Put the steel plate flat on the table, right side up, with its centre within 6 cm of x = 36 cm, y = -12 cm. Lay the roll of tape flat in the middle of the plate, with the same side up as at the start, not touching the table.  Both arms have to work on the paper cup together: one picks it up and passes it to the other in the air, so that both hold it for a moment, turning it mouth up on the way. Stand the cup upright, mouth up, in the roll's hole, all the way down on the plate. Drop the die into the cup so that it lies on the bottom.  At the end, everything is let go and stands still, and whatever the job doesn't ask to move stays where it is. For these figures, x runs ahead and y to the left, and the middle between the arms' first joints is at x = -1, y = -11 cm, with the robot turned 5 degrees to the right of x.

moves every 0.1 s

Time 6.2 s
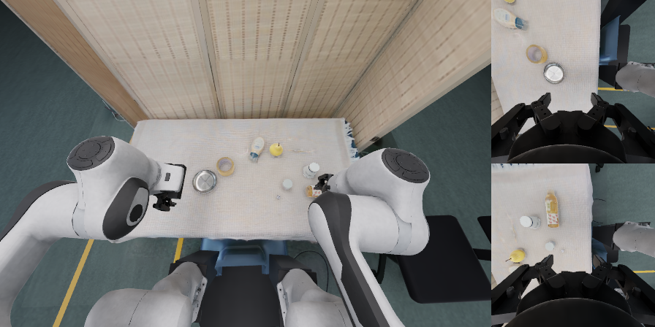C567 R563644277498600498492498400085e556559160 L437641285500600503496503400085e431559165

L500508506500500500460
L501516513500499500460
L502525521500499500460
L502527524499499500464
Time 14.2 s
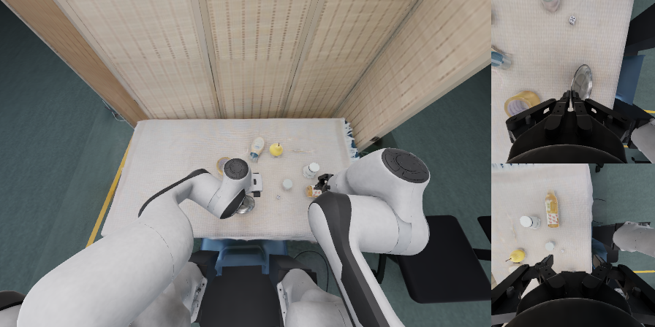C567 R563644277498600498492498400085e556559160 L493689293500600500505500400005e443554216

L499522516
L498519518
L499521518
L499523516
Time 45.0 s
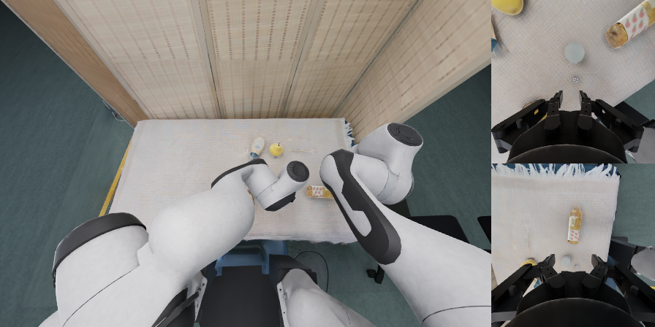C567 R584657301499600500505500400078e553551193 L539694293500600500579500439036e460564235

L517507503500490500500
L506513502500492500500
L500516501500490500500
L503520500500491500500
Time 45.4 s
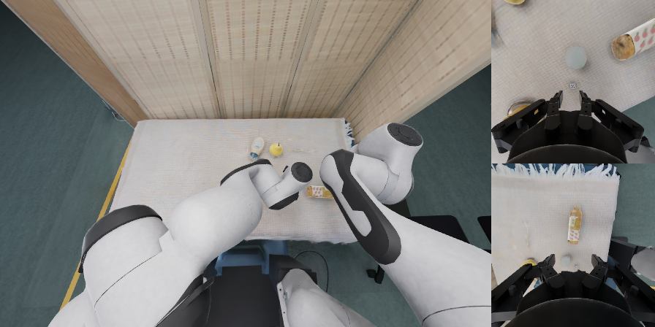C567 R584657301499600500505500400078e553551193 L542698294500600500586500449036e464567238

L504514500500495500500
L502507502500495500500
L500506501500495500500
L500510499500496500500
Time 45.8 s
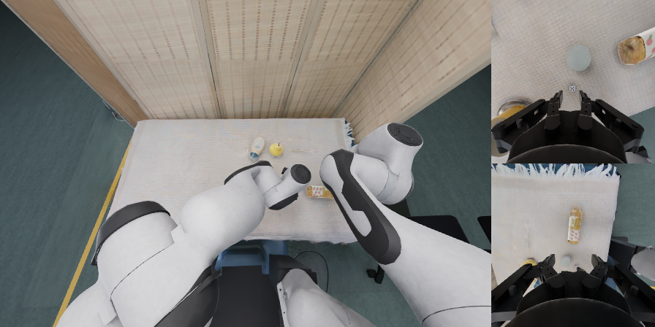C567 R584657301499600500505500400078e553551193 L542704294500600500590500457036e466570240

L502509499500496499500
L500507500500496500500
L500506500500496500500
L501507500500496500500
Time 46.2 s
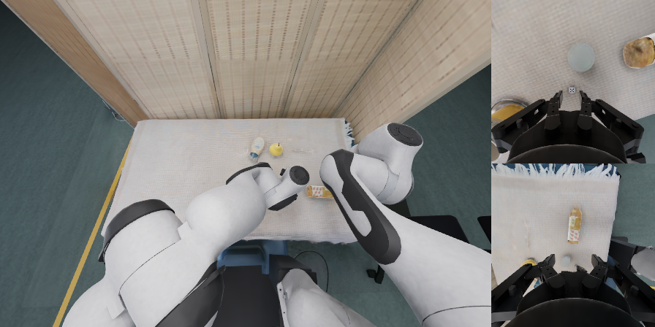C567 R584657301499600500505500400078e553551193 L542707294500600499592500462036e468571241

L502505500
hold
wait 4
L500505500
L500510500
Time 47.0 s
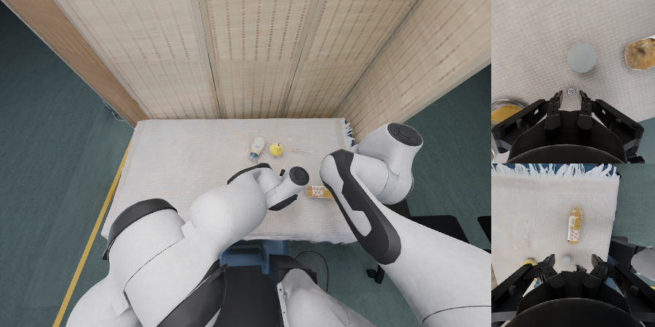C567 R584657301499600500505500400078e553551193 L543709294500600500593500464036e469572241

L500512500
L501510501
L501507501
L501507500
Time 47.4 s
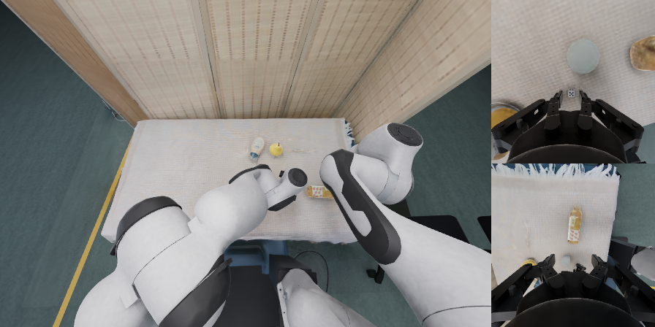C567 R584657301499600500505500400078e553551193 L543712294500600499593500464036e470574243

L500509500
L500508501
L501505501500500500464
L501502500500500500464
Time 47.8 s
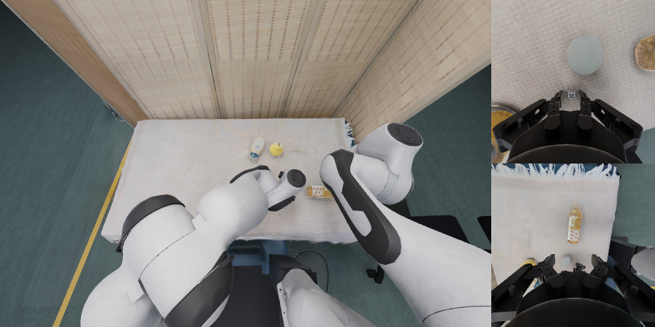C567 R584657301499600500505500400078e553551193 L543715294500600499593500464029e471576244

L501501500500500500467
L500501501500500500475
L500501501500500500484
L500501500500500500485
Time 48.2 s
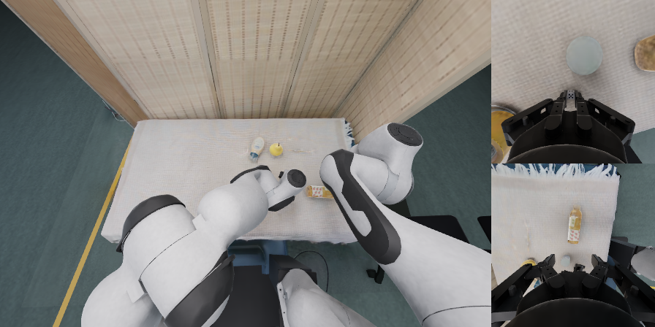C567 R584657301499600500505500400078e553551193 L543715294500600499593500464015e471575243

L500501500500500500485
L500490500
L500479500
L496461499
L492451497
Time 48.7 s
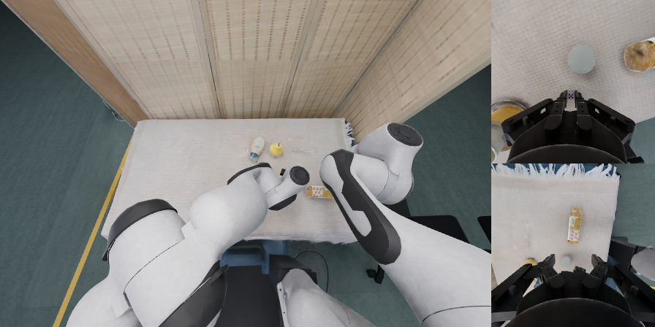C567 R584657301499600500505500400078e553551193 L542705295500600500593500464015e468571240

L482458495
L476469495
L469484494
L467489494
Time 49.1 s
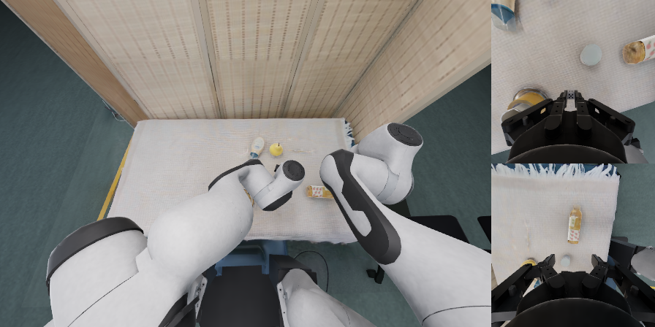C567 R584657301499600500505500400078e553551193 L532693293499600500593501464015e459563232

L465494493
L465497493
L465498494
L465497495
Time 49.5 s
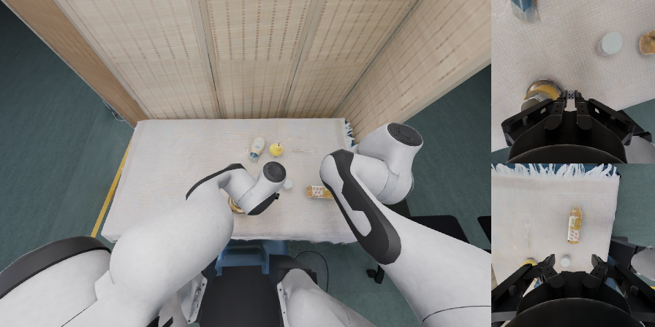C567 R584657301499600500505500400078e553551193 L518692291499600499593500464015e453558226

L465497495
L464498494
L468498494
L473497495
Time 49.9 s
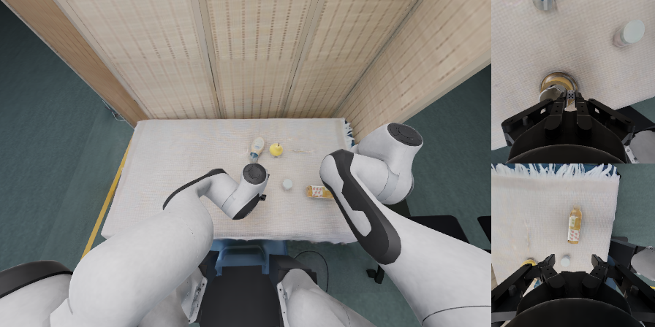C567 R584657301499600500505500400078e553551193 L504692290500600499593500464015e448555220

L480497497
L488499498
L490500498
L490499497
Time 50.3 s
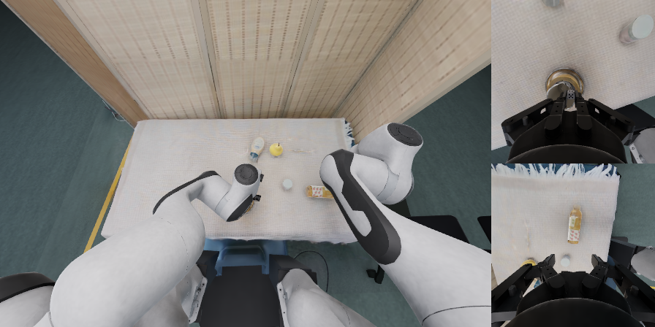C567 R584657301499600500505500400078e553551193 L499691289500600499593500464015e446554217

L488498497
L490498498
L493499498
L493499499
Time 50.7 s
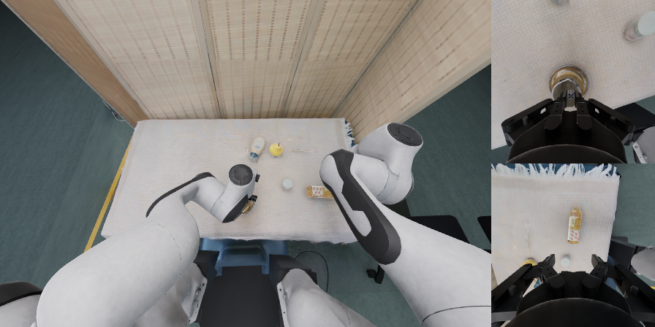C567 R584657301499600500505500400078e553551193 L496691289500600499593500464015e444554216

L492499498
L492499498
L495499498
L498499499
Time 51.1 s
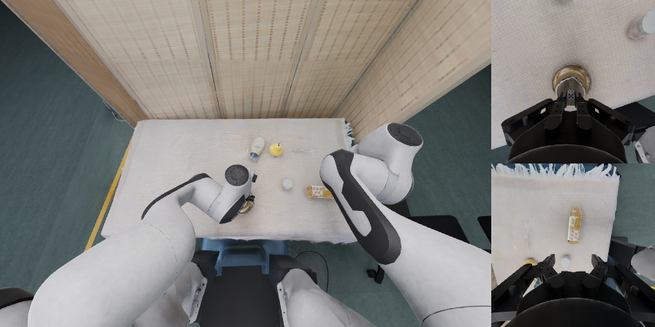C567 R584657301499600500505500400078e553551193 L493691289500600500593500464015e443553215

hold
hold
hold
L499505499
L500510499
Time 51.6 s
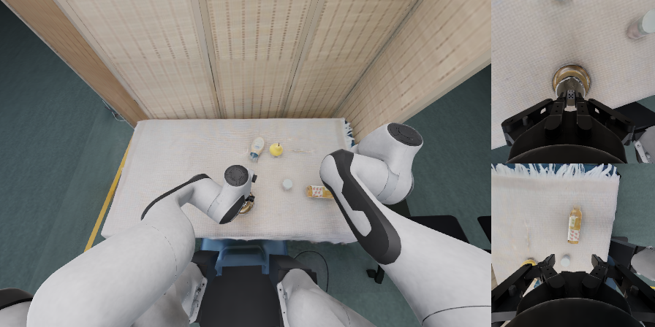C567 R584657301499600500505500400078e553551193 L493692288500600500593500464015e443553215

L500512500
L501510501
L500507502
L500508501
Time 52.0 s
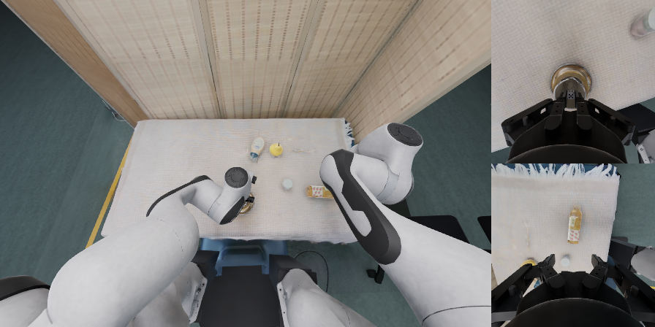C567 R584657301499600500505500400078e553551193 L493695288500600499593500464015e445554218

L500509501
L500508501
L500504501501500500514
L500502501501500500511
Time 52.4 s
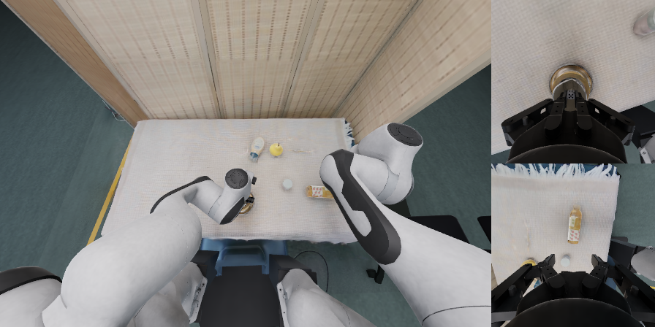C567 R584657301499600500505500400078e553551193 L493698288500600500593500463018e446555220

L499502500500500500511
L499501500
hold
hold
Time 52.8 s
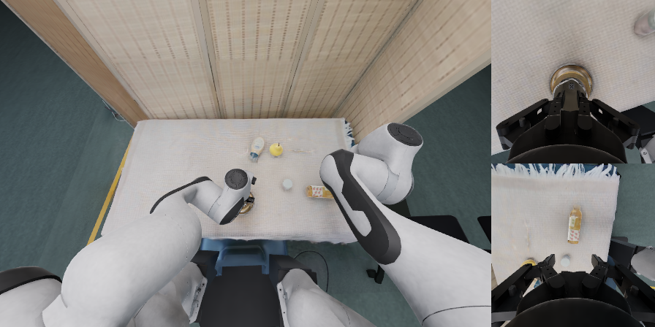C567 R584657301499600500505500400078e553551193 L493698288500600500593500463026e446555220

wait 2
L500489501
L500477501
L500463500
L500458498
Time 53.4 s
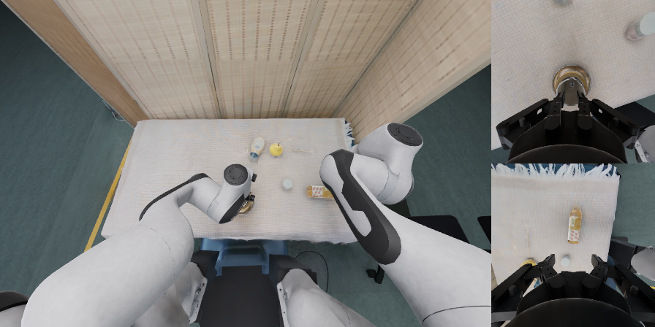C567 R584657301499600500505500400078e553551193 L493688289500600500593500463026e442553212

L500459497500500500533
L500460498500500500533
L499477498500500500531
L500493499499500500523
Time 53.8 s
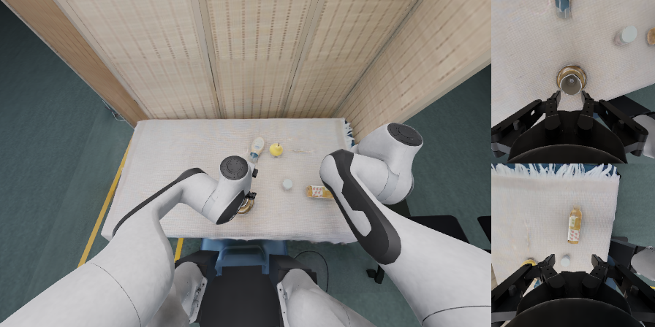C567 R584657301499600500505500400078e553551193 L493675288500600500593500463050e438551202

L500505499499500500515
L500502500500500500506
hold
hold
